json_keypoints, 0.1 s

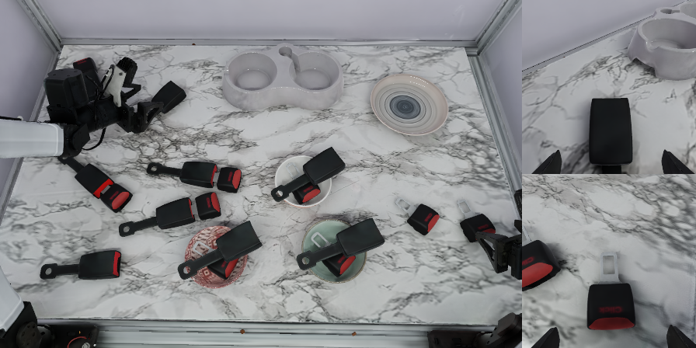R 204 -446 69, 67 20 -71, 29 -96 0, 79. L 518 273 65, 69 -58 -42, -64 -77 0, 78. Camera 1 -6 720, 44 2 -90, 1 -100 -1
{"right": {"points": [123.5, -470.0, 154.2, 189.9, -398.3, 68.7, 218.6, -493.3, 69.0]}, "left": {"points": [435.2, 342.8, 115.9, 487.0, 235.3, 65.2, 550.0, 310.4, 65.2]}}

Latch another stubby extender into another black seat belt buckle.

{"right": {"points": [123.5, -470.0, 154.3, 189.9, -397.8, 68.9, 218.8, -493.7, 69.1]}, "left": {"points": [436.2, 341.8, 116.5, 488.6, 234.3, 66.3, 551.5, 309.8, 66.5]}}
